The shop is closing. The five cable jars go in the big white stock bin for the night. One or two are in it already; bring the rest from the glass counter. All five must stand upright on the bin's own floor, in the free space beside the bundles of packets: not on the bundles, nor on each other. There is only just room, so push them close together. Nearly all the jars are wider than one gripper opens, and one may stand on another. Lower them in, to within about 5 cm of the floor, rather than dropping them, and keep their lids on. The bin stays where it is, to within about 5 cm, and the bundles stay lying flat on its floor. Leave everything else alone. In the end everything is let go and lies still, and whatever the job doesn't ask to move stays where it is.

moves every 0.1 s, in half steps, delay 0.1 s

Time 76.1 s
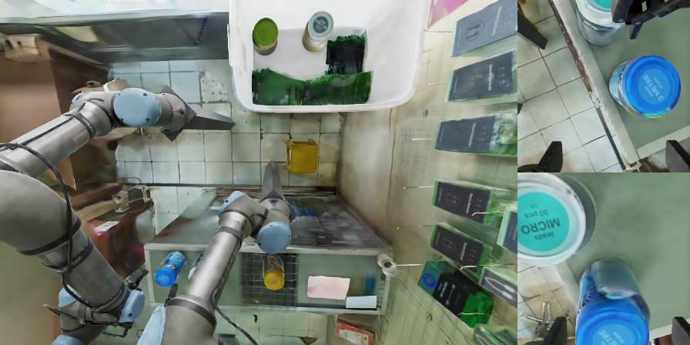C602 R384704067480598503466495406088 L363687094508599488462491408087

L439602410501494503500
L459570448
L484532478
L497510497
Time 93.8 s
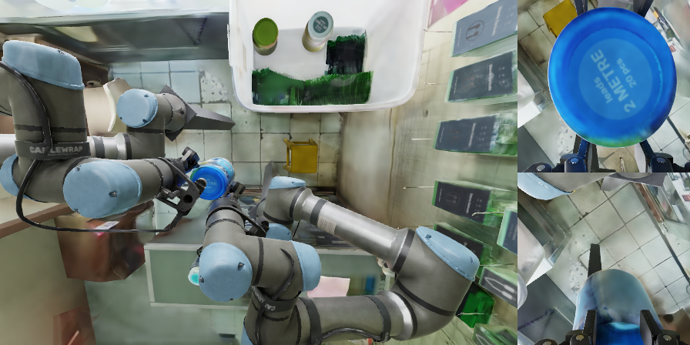C602 R464641207482598506444495417041 L440641223502599487444491417040

R504488515502502501500 L514488508
R503488512 L512488507
R502490512 L511490505
R503488512 L512488507498502499500
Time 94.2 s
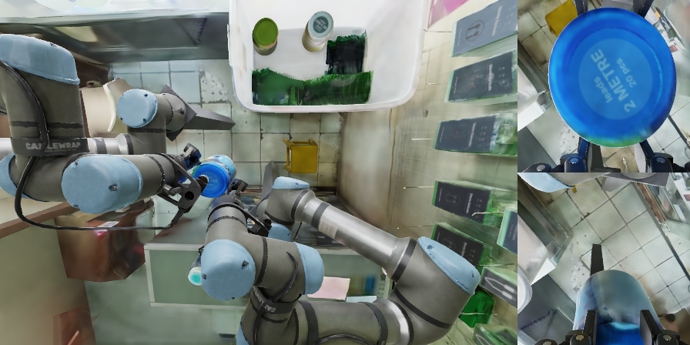C602 R466640208482598507443495418041 L442640225503599487444491418040

R506484516502502501500 L515484511
R507482518 L516482513
R506486516 L515484511498502499500
R505488513501502503500 L512488507
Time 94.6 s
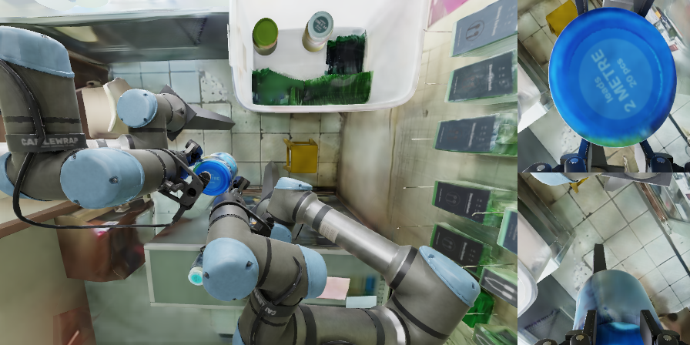C602 R467638211483598507443496418041 L443638228502599487443491418040

R502490512 L511490505
R500490509 L509492504
R500492509 L509492504
R499492508 L506492501
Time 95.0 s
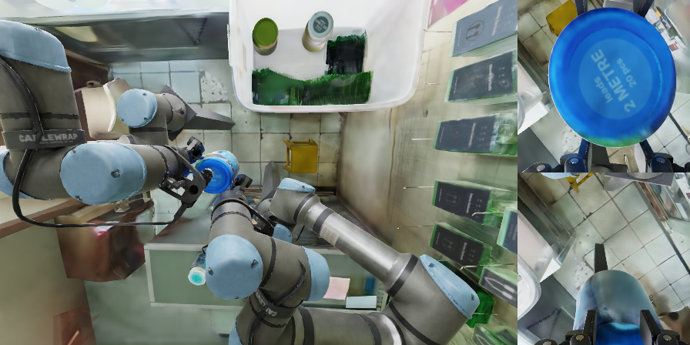C602 R468637212482598507442495419041 L445637229502599487442490419040

R498494506 L505494498
R497496503 L504496495
R497496503 L504496495
R497496503 L504496495
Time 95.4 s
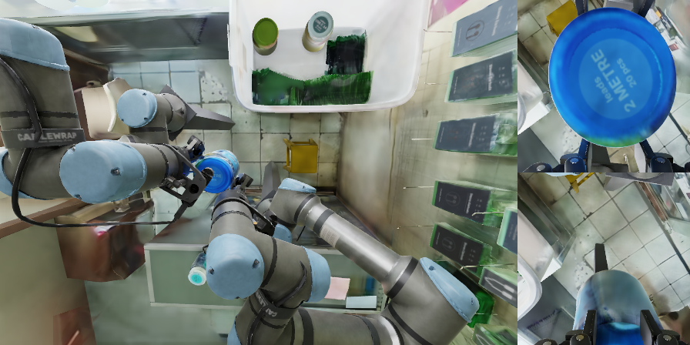C602 R469636213482598507442495419041 L445636230501599487442490419040

R497496503 L504496495
R497496503 L504496495
R497496503 L504496495
R500498509 L509500504497502497500
R505502513502502501500 L513502510
R511506520 L519506517499504497500
R512510523502504501500 L520508519
R513510525 L521510522
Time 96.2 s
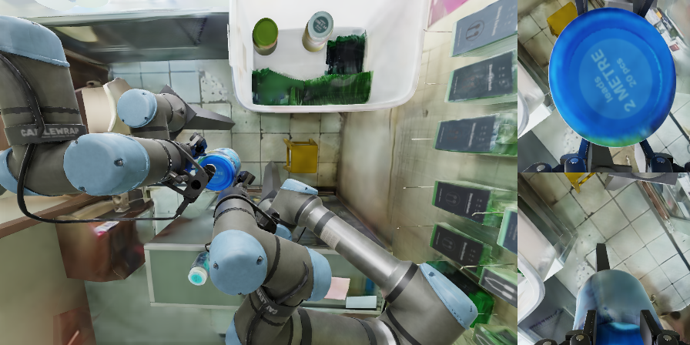C602 R470637215482598507441496419041 L447637232502599487441490420040

R513510525 L521510522498502499500
R514510523499502502500 L522510520
R514510523 L522510520498504499500
R514510523499504502500 L522510520
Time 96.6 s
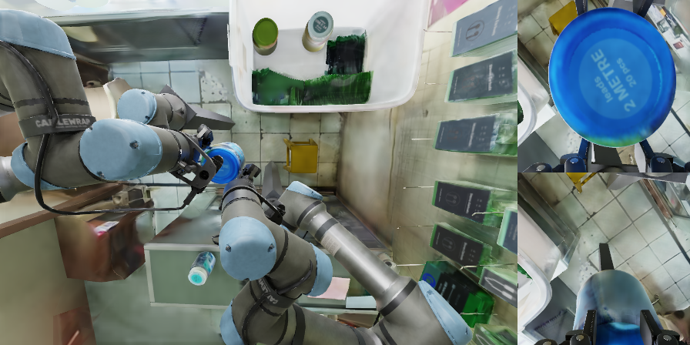C602 R473639219482598508440495420041 L450639236502599487440490420040

R513510525 L521510522
R515510526 L521510522499502497500
R513510525502502501500 L521510522
R513510525 L524510521499504497500
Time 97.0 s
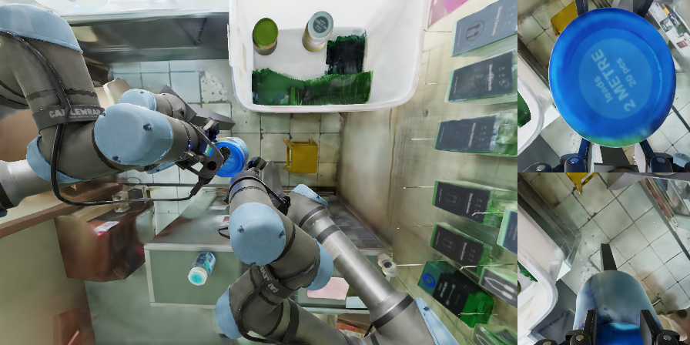C602 R476641223482598507439495421041 L453641241502599487439490421040

R513510525502504501500 L522512520
R515508526 L521510522498504499500
R513508525 L521510522
R513508525502502501500 L522510520498504499500
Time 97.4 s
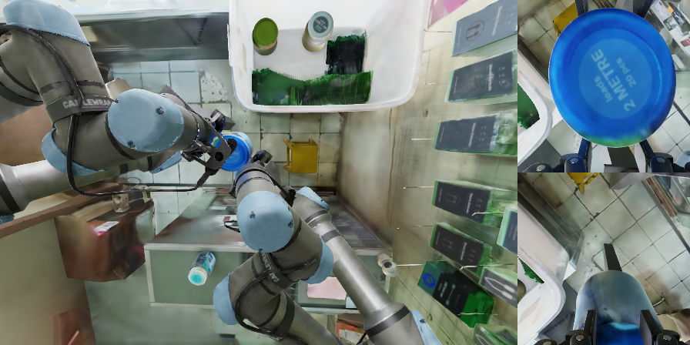C602 R479644227482598508437495422041 L457643245502599486438490423040

R514510523 L522510520
R513510525502504501500 L522510520
R513510525 L521510522498504499500
R513510525502504501500 L521512522
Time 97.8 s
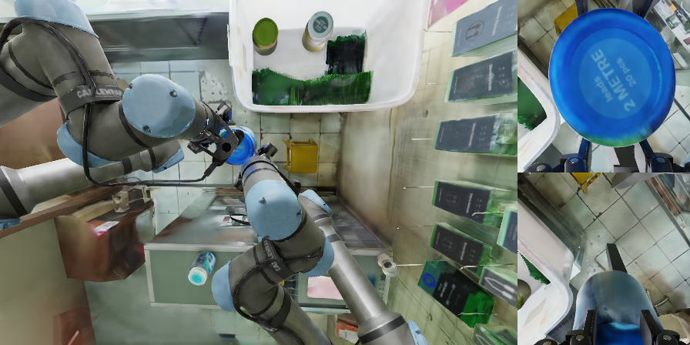C602 R482646231483598508436495423041 L460645250501599486436490423040

R512508527 L521512522498504499500
R513508525500504500500 L521512522501504498500
R510508526 L521510522
R510508526501504503500 L521510522499504497500
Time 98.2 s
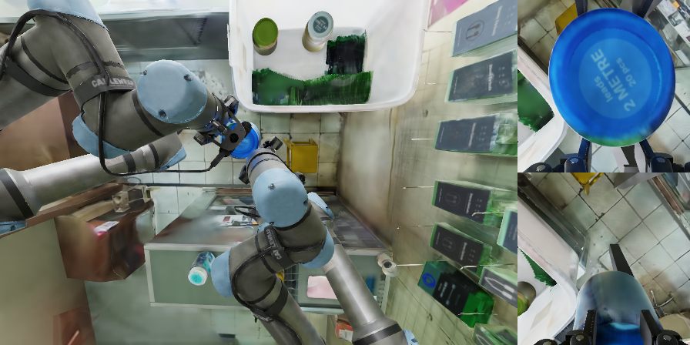C602 R485648235484598509434495425041 L463648254501599487434490425040

R510506526503504503500 L519510521498504499500
R509506526503506503500 L519510521498506499500
R509508526 L518510523498506499500
R508508527502506501500 L518508523
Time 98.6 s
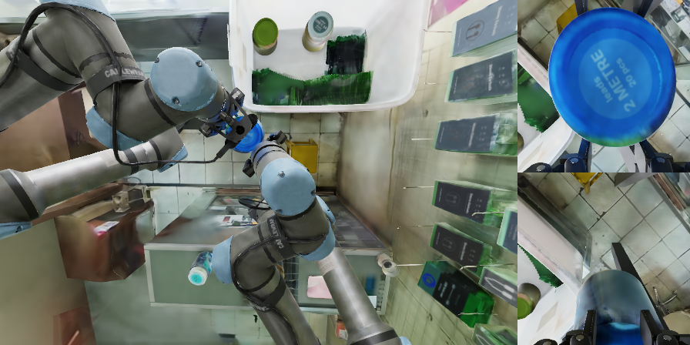C602 R488650239483598509432495427041 L466650259500599486432490427040

R509508526 L518508523499506497500
R509508526500506500500 L518510523498506499500
R508508527502506501500 L518510523498508499500
R506506527502508501500 L518510525498506499500
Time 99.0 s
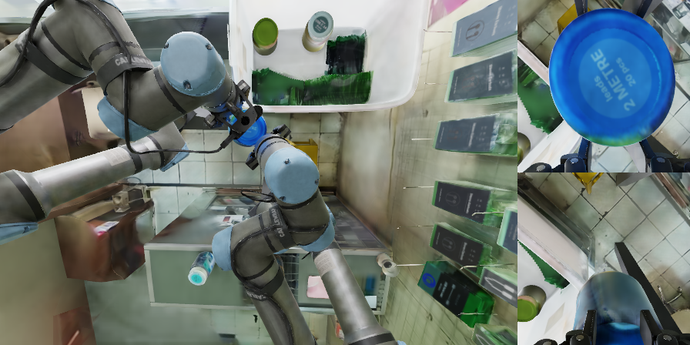C602 R490652243484598509430495429041 L469652264500599486430490429040

R505506528502508501500 L518508525501508498500
R505506528502508501500 L518508525501508498500
R505506528502508501500 L518508525500508500500
R503504528504508502500 L516508524498508499500
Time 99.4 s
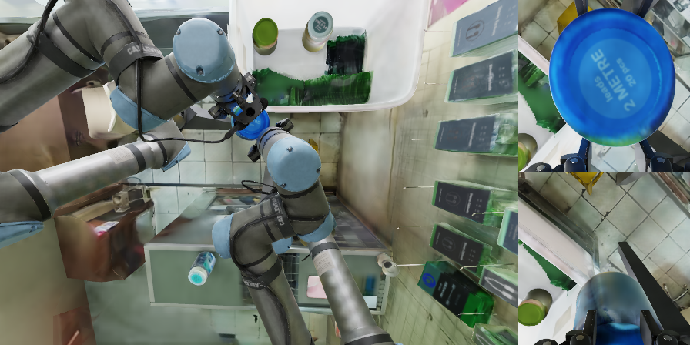C602 R491654247484598510426495433041 L471654269499599487427490433040

R503504528502508501500 L516508524498508499500
R503504528504508502500 L516508524499508497500
R503504528502508501500 L518508525499508497500
R503504529504508502500 L517506527499510497500
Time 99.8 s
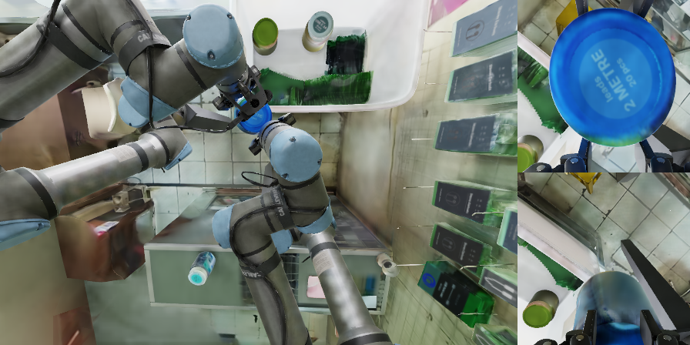C602 R493656251485598511423495436041 L474656274499599486423490436040

R503506529502508501500 L515508526498510499500
R503506529502510501500 L515508526498510499500
R503506529502510501500 L516508524498508499500
R503504529502510501500 L518506525499508497500
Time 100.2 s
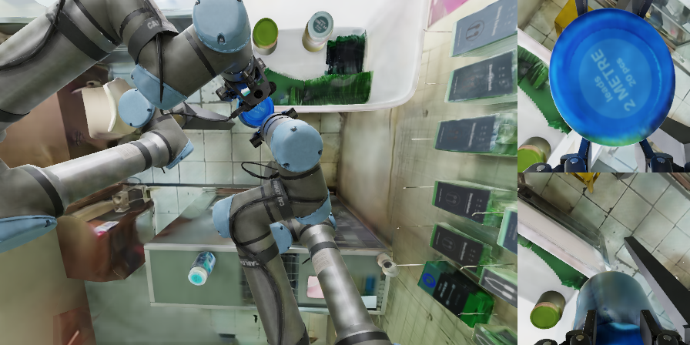C602 R493658255486598512419495441041 L476657279498599486420490441040

R503502529504508502500 L516506524501508498500
R503502529504508502500 L516508524501510498500
R503502529504508502500 L516508524498510499500
R502504531502510501500 L516508524498510499500
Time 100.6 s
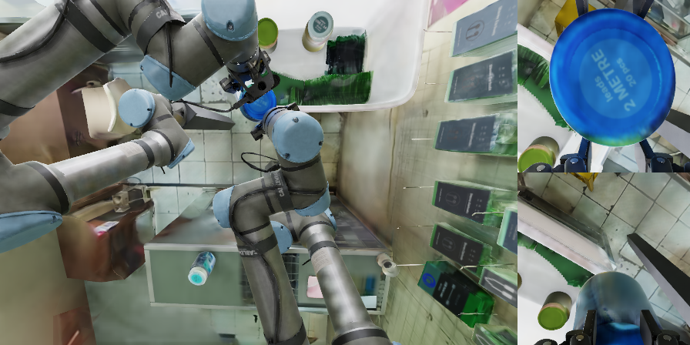C602 R495659259486598513416495445041 L478659284497599487417490445040

R502504531502510501500 L516508524498510499500
R502504531502510501500 L516508524498510499500
R502502531504508502500 L516508524498510499500
R502502531504508502500 L516508524498508499500
